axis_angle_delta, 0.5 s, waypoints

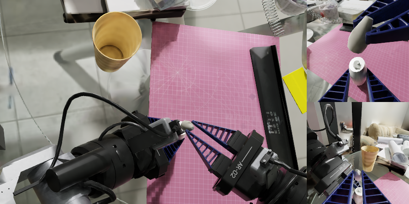R 266 -49 164, 63 77 -9, 78 -63 5, 18. L 276 -47 65, 36 -84 -41, -92 -39 0, 34. Camera 148 200 915, 21 -23 -95, -5 -97 22

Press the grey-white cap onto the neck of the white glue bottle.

right position: -0.3 -0.8 -1.6; rotation: -0.89 -0.35 -0.29 0.7; gripper: 0.0
left position: 0.0 0.0 0.0; gripper: 0.0
